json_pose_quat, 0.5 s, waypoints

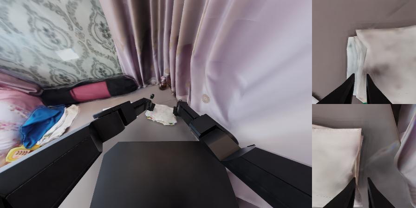R 541 -160 50, -1 -1 -100, -20 -98 1, 18. L 617 82 55, 25 -10 -96, -39 -92 0, 19. Base. Camera 221 24 757, 53 1 -85, -1 -100 -1
{"right": {"position": [0.541, -0.160, 0.050], "rotation": [0.004, 0.995, -0.100, -0.005], "gripper": 0.018}, "left": {"position": [0.617, 0.082, 0.055], "rotation": [0.026, 0.971, -0.197, 0.136], "gripper": 0.019}, "base": [0.000, 0.000, 0.000]}

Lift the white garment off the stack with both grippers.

{"right": {"position": [0.538, -0.162, 0.048], "rotation": [0.006, 0.995, -0.099, -0.003], "gripper": 0.000}, "left": {"position": [0.617, 0.083, 0.055], "gripper": 0.000}}
